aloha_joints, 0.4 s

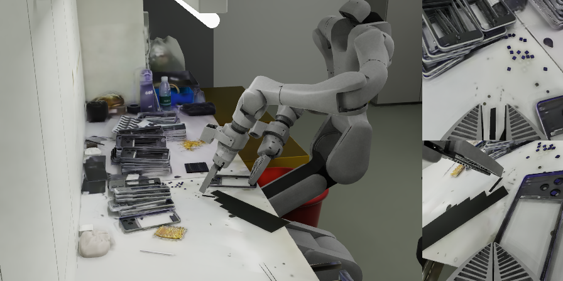R joints -106 -12 -28 -136 56 -51 -37, 380 116 20, 58 54 -61, 23 -83 -51, 0. L joints 20 63 76 -111 -106 53 34, 552 159 37, 40 -21 -89, -48 -88 0, 32. Camera 852 1772 809, -18 -92 -35, -98 19 0
[0.343, 1.095, 1.335, -1.945, -1.849, 0.932, 0.593, 0.26, -1.846, -0.212, -0.489, -2.367, 0.982, -0.891, -0.654, 0.00]

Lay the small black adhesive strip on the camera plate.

[0.351, 1.103, 1.337, -1.939, -1.756, 0.935, 0.500, 0.28, -1.846, -0.212, -0.489, -2.366, 0.982, -0.891, -0.654, 0.00]
